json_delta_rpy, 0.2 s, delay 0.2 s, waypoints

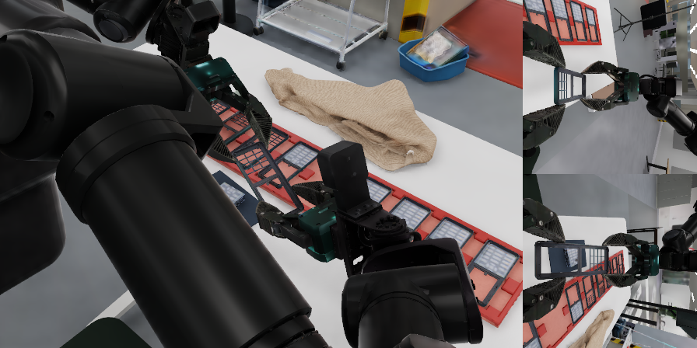R 313 -152 140, 26 89 -37, 96 -27 3, 54. L 333 -76 169, -24 -88 -41, -96 27 -2, 55. Camera -182 -559 763, 55 49 -67, 67 -75 0

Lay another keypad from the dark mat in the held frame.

{"right": {"position": {"x": -1.3, "y": -6.5, "z": -2.9}, "rotation": {"roll": 0.1, "pitch": -0.1, "yaw": -0.1}, "grip": 0.42}, "left": {"position": {"x": 1.4, "y": 8.6, "z": 3.1}, "rotation": {"roll": 0.0, "pitch": -0.1, "yaw": 0.0}, "grip": 0.72}}
